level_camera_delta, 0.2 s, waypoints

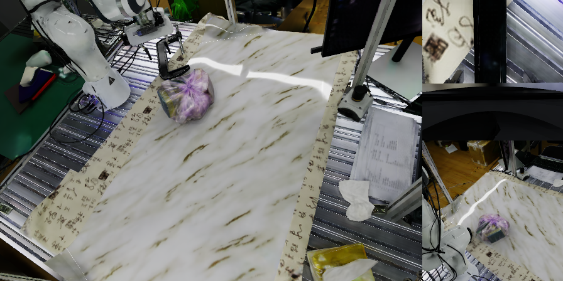R -395 744 975, 6 97 -25, -98 1 -20, 81. Camera 772, -17 83 53, 98 20 0

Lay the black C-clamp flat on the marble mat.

R505512503500503500500
